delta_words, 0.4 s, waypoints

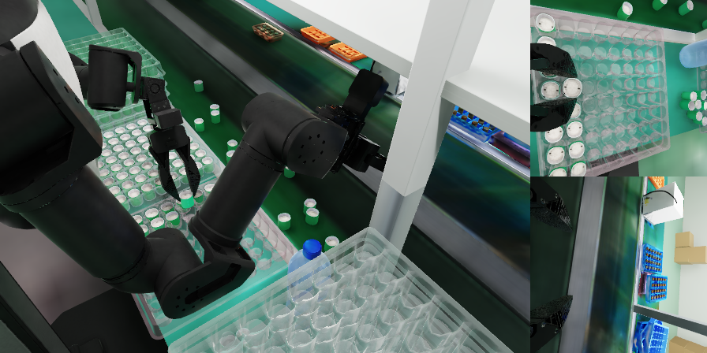R 237 537 635, 61 59 53, 66 -1 -75, 92. L -191 673 662, 24 87 -44, -89 1 -47, 30. Camera 756, 0 68 73, 100 1 0

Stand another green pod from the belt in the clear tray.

L left 2 down 30 near 2 tipaway 0 close 11
